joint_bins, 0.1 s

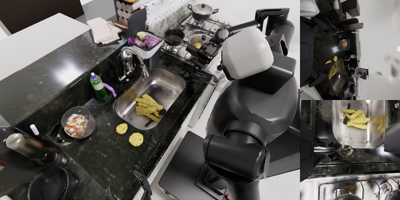R joints -53 -93 68 -126 -128 43 -47, 324 -362 20, 25 -1 -97, 0 -100 1, 15. L joints 28 8 78 -143 26 48 -78, 265 437 225, 88 -39 -27, -40 -92 1, 92. Camera 125 451 822, 33 -48 -81, -83 -56 -1

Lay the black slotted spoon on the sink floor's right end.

126 127 126 127 124 131 126 0 128 128 128 128 128 128 128 255
